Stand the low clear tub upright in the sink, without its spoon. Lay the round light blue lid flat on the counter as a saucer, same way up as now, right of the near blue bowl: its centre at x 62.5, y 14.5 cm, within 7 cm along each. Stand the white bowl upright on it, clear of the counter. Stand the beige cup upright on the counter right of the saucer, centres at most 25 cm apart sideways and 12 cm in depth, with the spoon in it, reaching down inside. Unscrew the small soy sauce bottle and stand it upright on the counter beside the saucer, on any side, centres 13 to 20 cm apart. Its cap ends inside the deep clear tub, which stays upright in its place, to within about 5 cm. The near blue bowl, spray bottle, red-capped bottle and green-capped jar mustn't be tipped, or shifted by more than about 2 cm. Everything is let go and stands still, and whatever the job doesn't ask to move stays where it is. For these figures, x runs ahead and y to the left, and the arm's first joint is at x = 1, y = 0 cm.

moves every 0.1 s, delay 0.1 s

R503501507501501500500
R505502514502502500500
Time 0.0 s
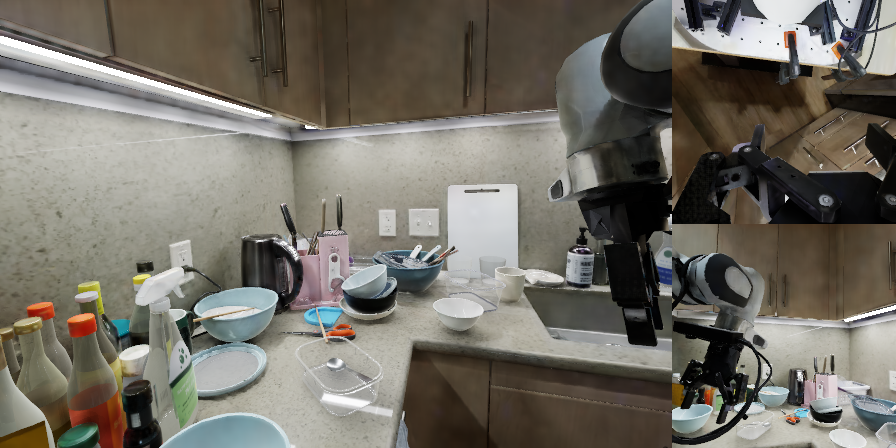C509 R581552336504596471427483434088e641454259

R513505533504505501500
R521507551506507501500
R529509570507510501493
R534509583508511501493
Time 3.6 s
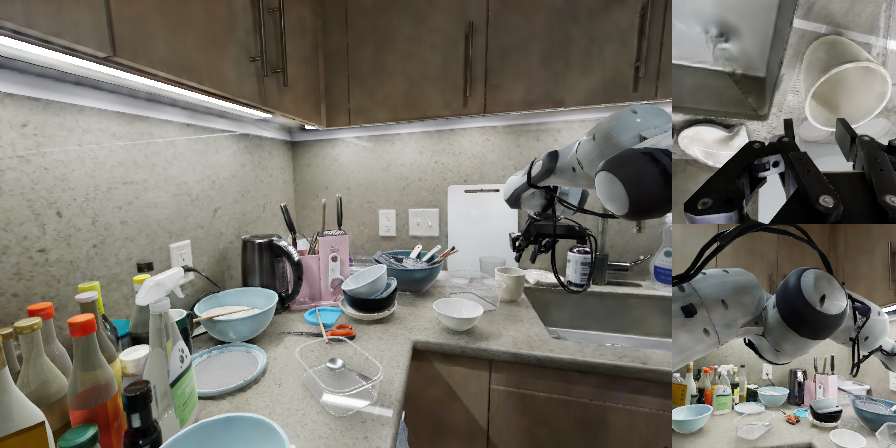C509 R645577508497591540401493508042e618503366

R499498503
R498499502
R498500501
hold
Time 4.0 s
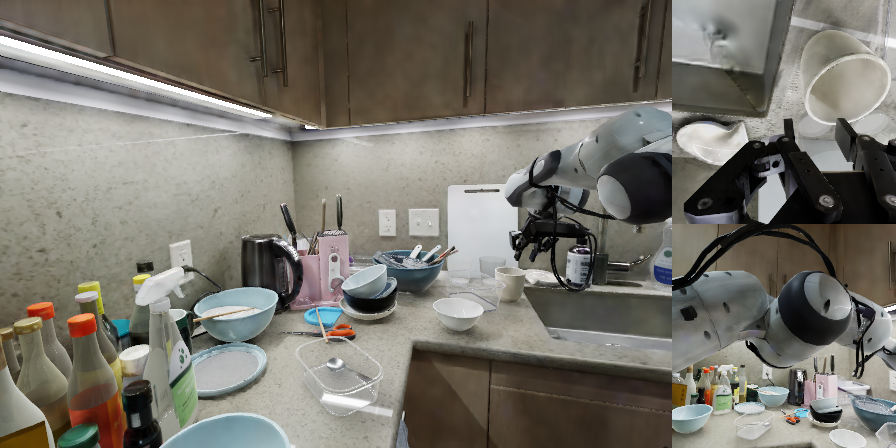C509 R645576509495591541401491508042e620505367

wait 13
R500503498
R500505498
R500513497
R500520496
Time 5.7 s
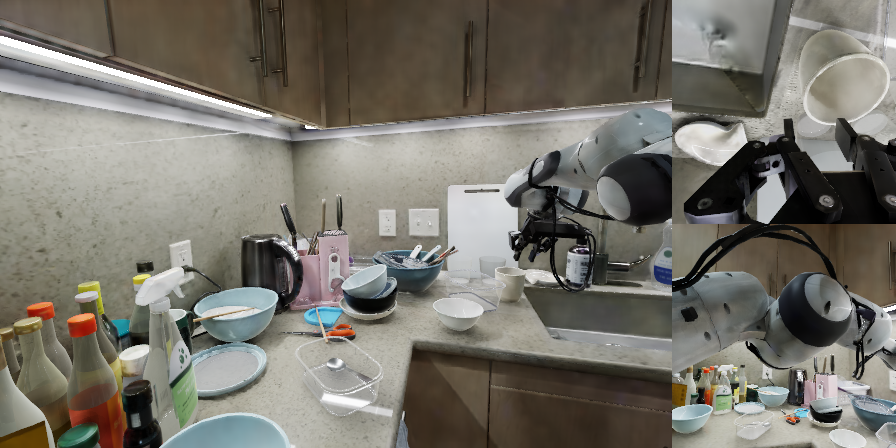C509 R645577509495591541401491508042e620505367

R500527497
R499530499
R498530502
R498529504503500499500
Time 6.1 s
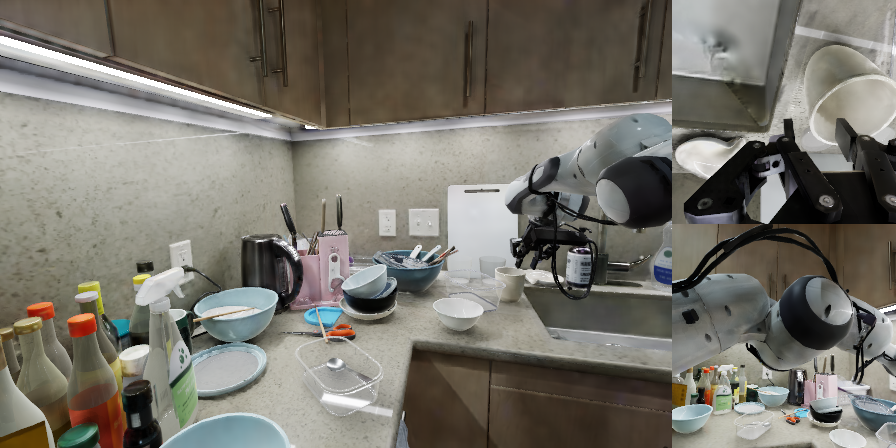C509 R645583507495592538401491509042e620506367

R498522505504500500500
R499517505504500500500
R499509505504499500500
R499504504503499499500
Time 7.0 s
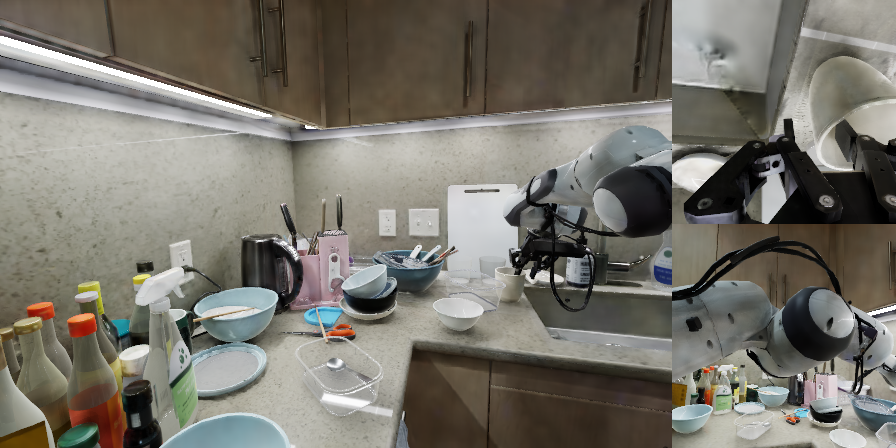C509 R645590507496592539401491510042e619509368

R499502502
R499502501
hold
hold
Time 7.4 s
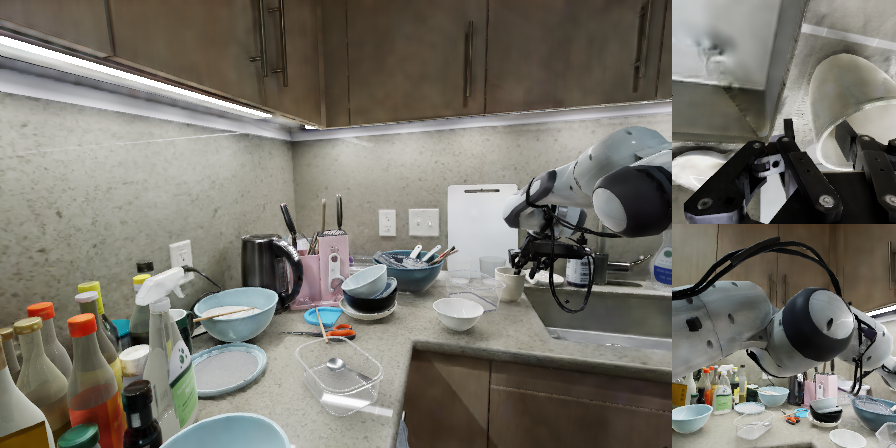C509 R645591508496591541401492509042e619509368

hold
hold
R500500500500500500460
R500500500500500500460
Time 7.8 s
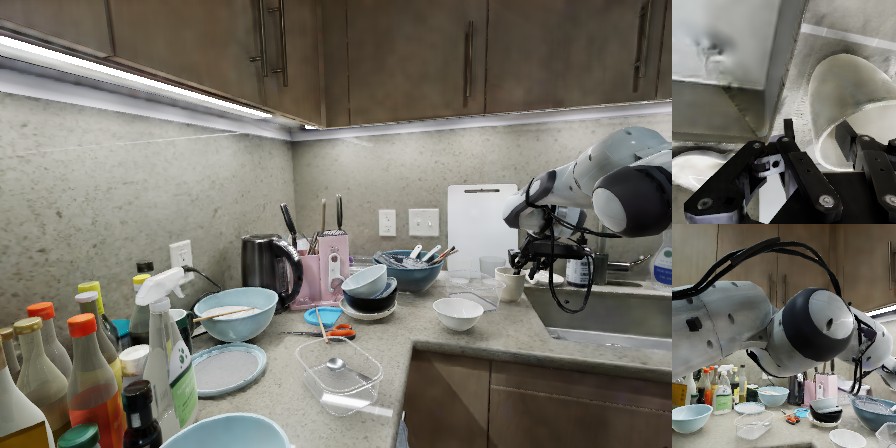C509 R644591508496591541401492509040e619509368

R500500500500500500462
R500500500500500500472
R500500500500500500483
R501500500500500500493
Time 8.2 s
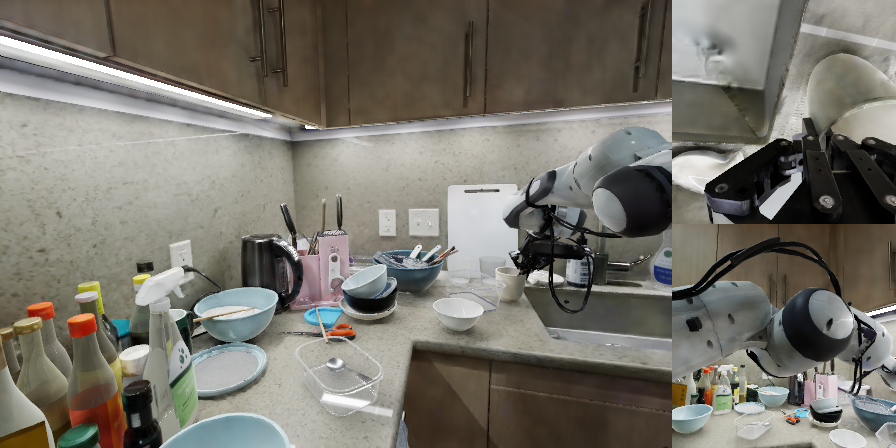C509 R644591508496591541401492509007e619509368

R501500500500500500494
R501500500500500500494
R501500500500500500494
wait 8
R501495499
R501490499
R501476497
R501462495
R500443489
R498429482
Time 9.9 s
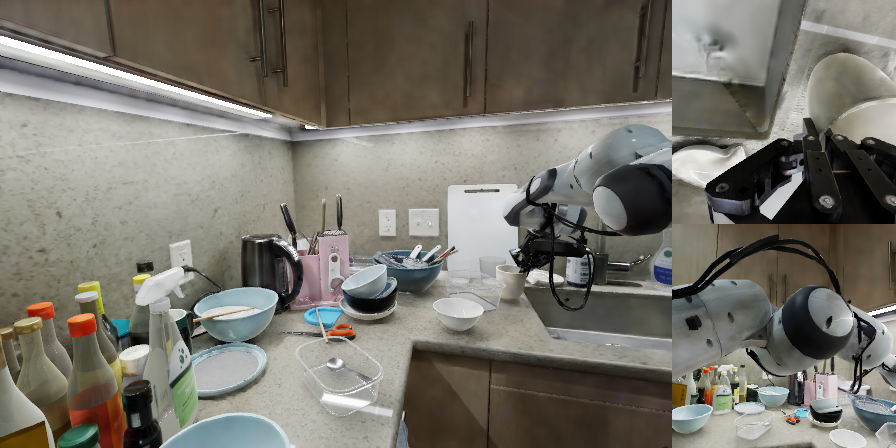C509 R645587509496591542401492509007e619507367

R485428470498498501494
R472433460496497501494
R450451450495494501494
R432468444495492500494
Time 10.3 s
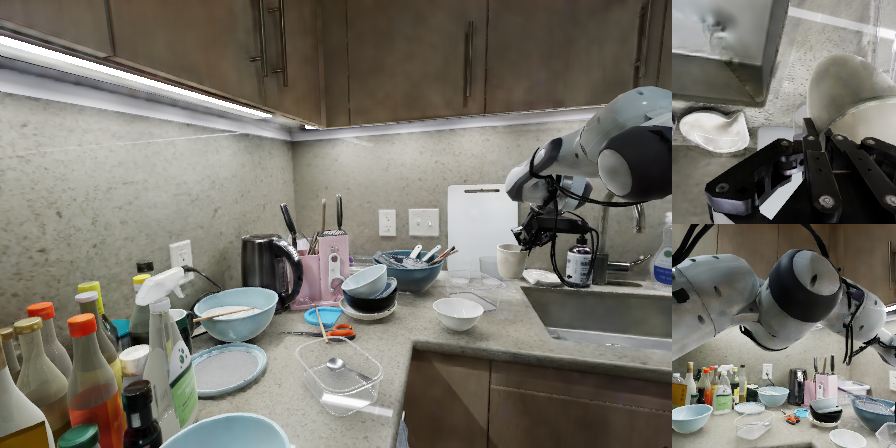C509 R643569506495589545401491507007e616494363

R418483440495490500494
R412491439497490499494
R410494439498489499494
R410494440498489499494
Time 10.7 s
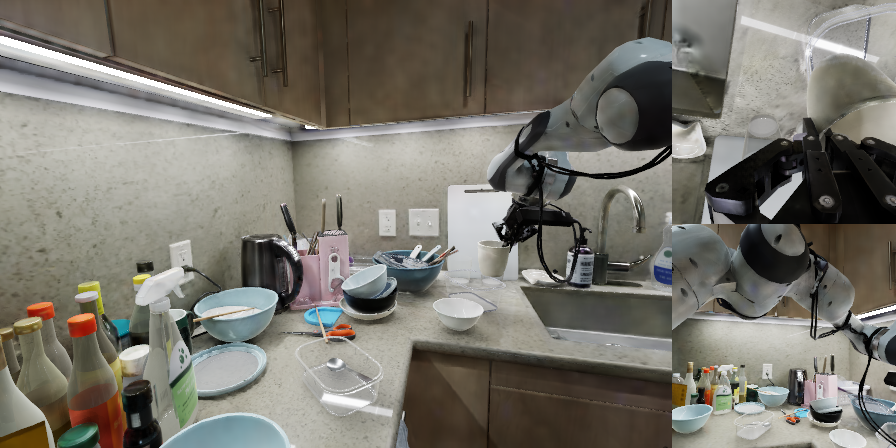C509 R620565494491590542400491498007e607479354

R411493441498488499494
R412491442499488499494
R414492444500488500494
R414493446500489500494
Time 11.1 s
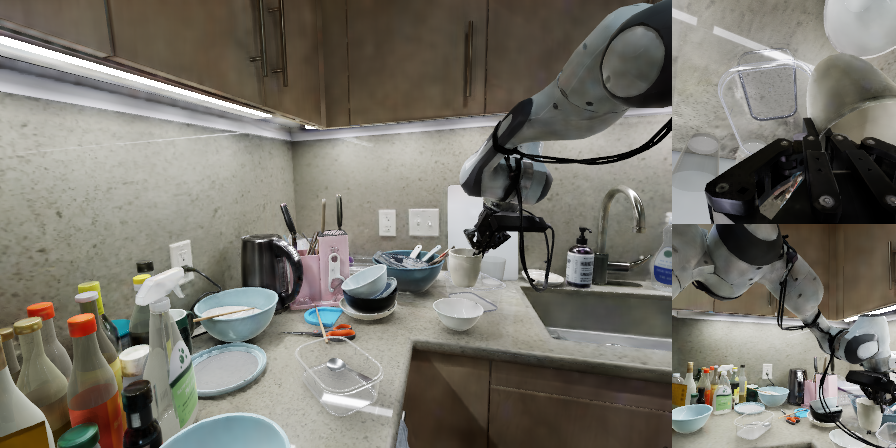C509 R592566480486591539402491485007e598470344

R414496448500488500494
R414499450500488500494
R415501452500488500494
R416503454500489500494
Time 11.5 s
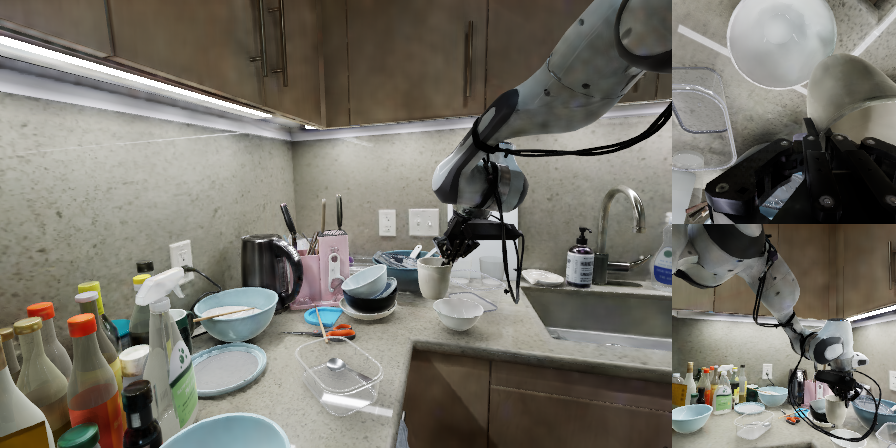C509 R562569465480591536405491469007e592465336

R421507456500490500494
R426511458501491500494
R436518462501493500494
R444524466501495499494
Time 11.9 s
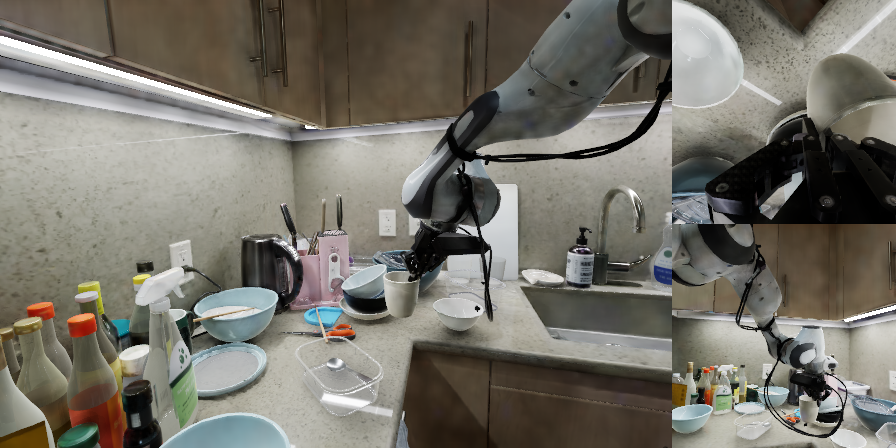C509 R540574453475591533409490459007e588464333

R458527474501497499494
R468528482
R481524491
R490519497
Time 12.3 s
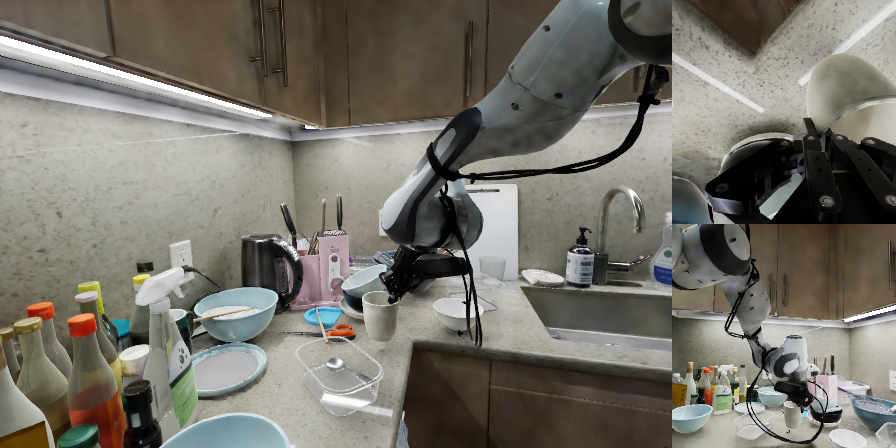C509 R527584444474591532412491454007e583466332

R495513501
R496508502
R495504502
R495501502
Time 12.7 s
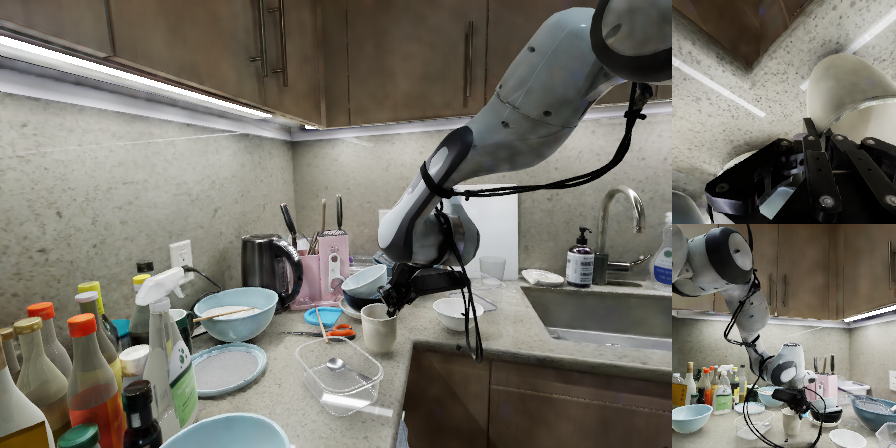C509 R527590443476592532412493454007e581469334

R495499503
R495500502
R495500502
R495499502
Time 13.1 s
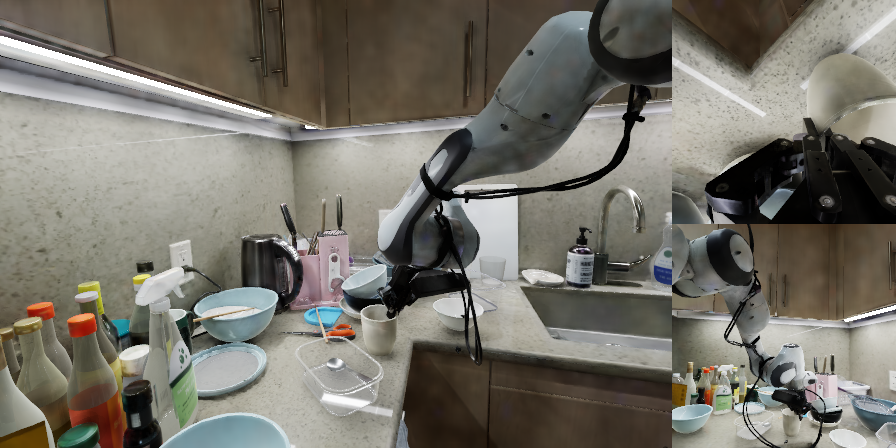C509 R527591443476591533411493454007e581470335

R495499502
R495499502
R495499502
R496499501
R497499502
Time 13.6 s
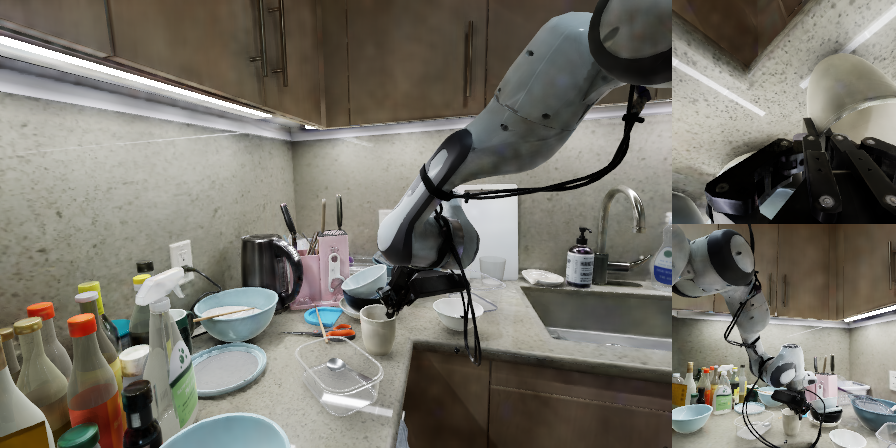C509 R526591443475591533411492455007e581470335

R498499502
R499499502
R499499502
hold
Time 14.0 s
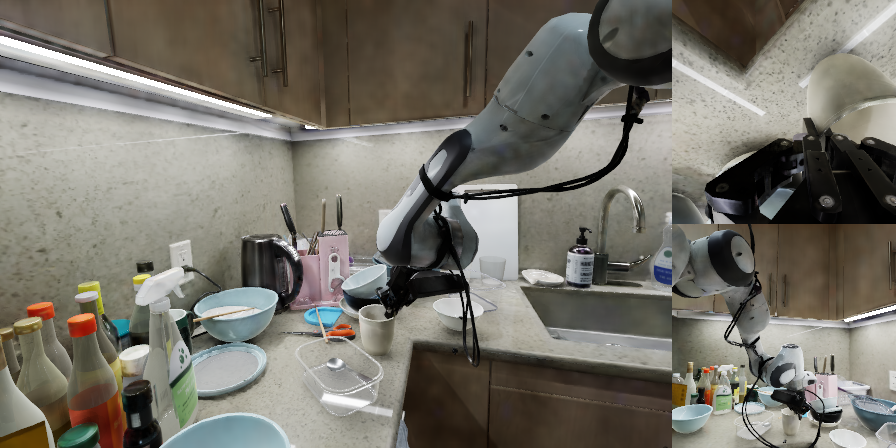C509 R526591443475591533411491456007e581470335

hold
hold
hold
hold
R501499500499499500526
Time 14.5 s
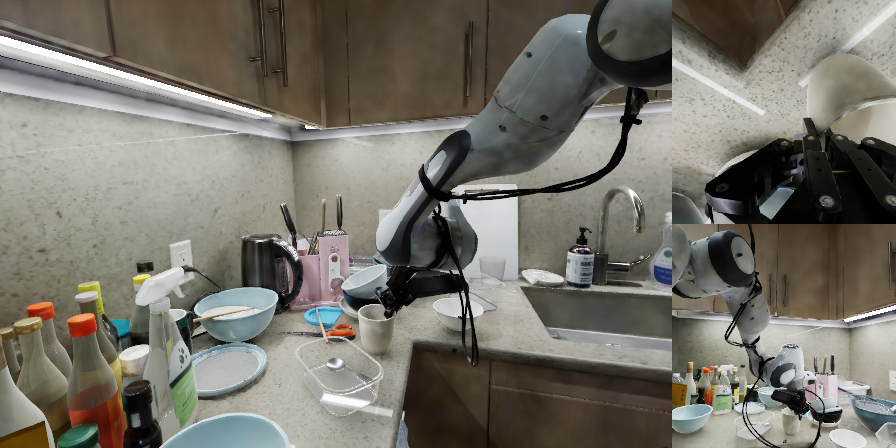C509 R525591444475591533411491456007e580470335

R501499500499499500526
R501499499499499500524
R501501497499499499514
R501503495
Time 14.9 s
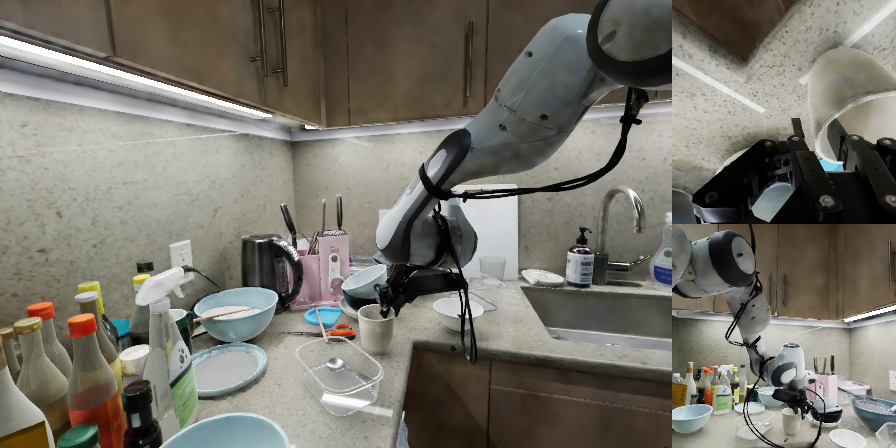C509 R525590445474591534411491456033e581470336

R501503495
R501503495
R501502496
R501501497
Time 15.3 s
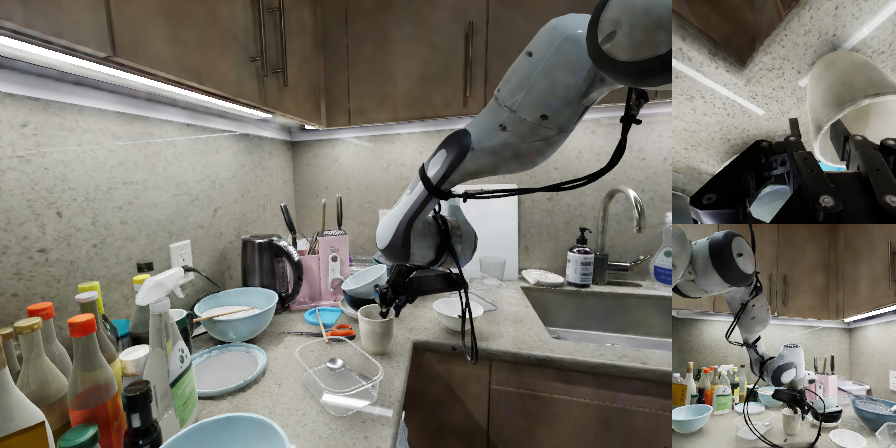C509 R525590444474591533411491455033e581470336

R501501498
R501501498
hold
R501495499
R501490499
R501476498
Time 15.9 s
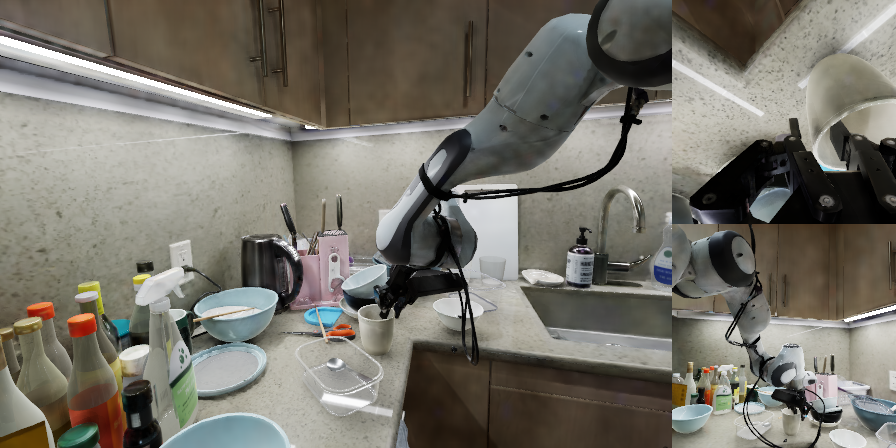C509 R525591444475591532411492455033e581470335

R500464496
R494458484501502500500
R488457471
R478471448501504499500
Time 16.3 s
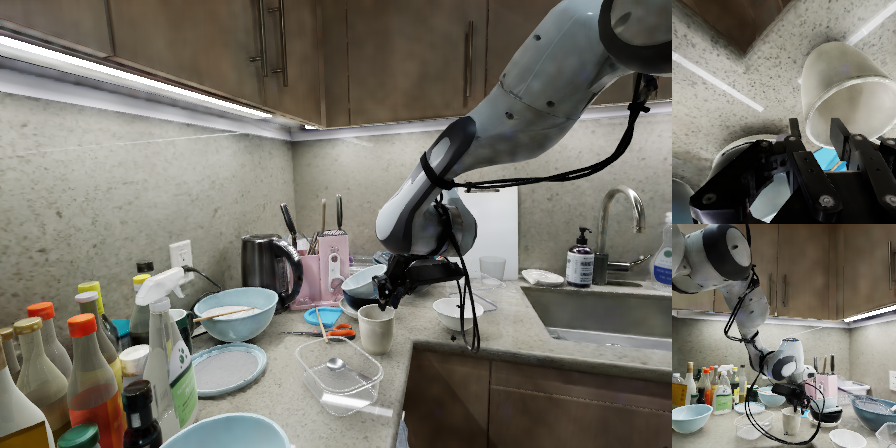C509 R524583443475591533412493454033e581467332

R472485429502504499500
R466497416503505498500
R464502411505506499500
R466506414505506499500
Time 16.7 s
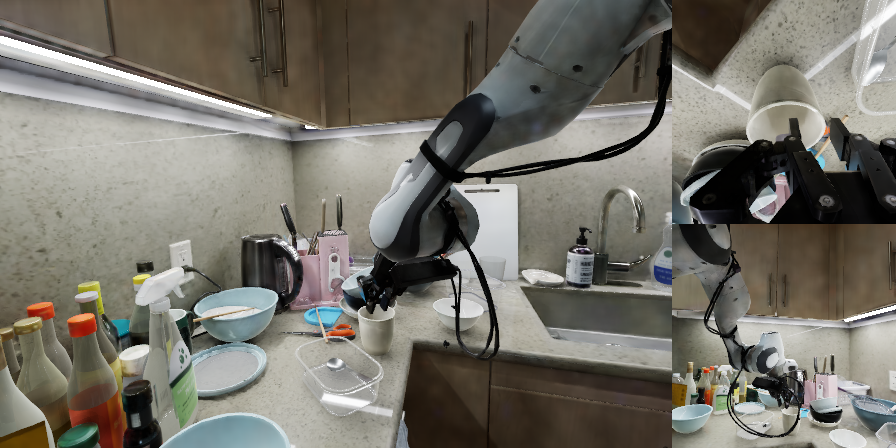C509 R514579425479591535411497455033e579461320

R467507419505506500500
R475509437505505501500
R481510453504505502500
R491509475503504503500
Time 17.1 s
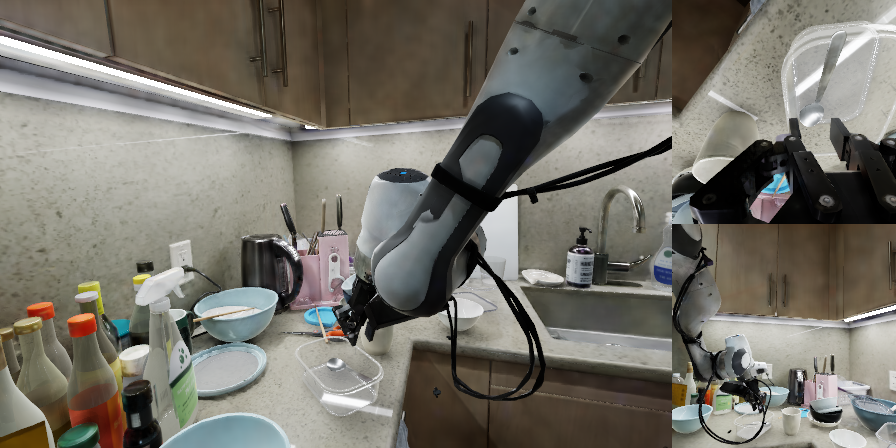C509 R504583400483591539409501458033e574459306

R497509492503503503500
R501505504503502502500
R501501507503502502500
R499498507503501503500
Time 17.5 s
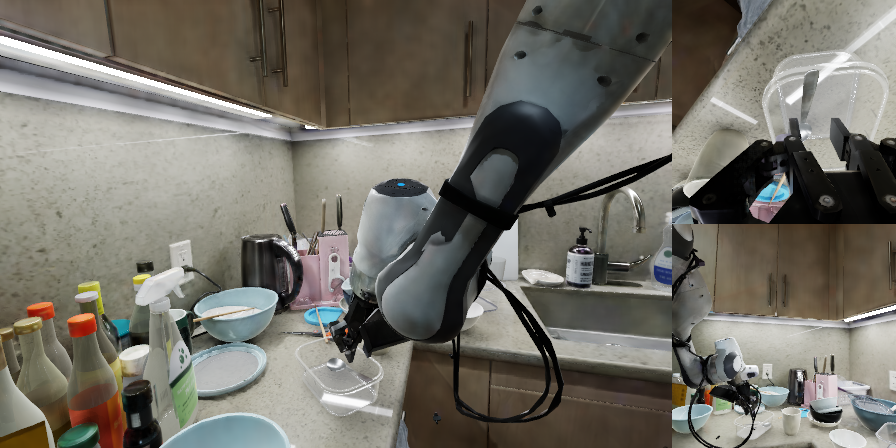C509 R503587394484591539408501460033e572459302

R497497505503501503500
R496497504503501503500
R497498504502501502500
R498498503
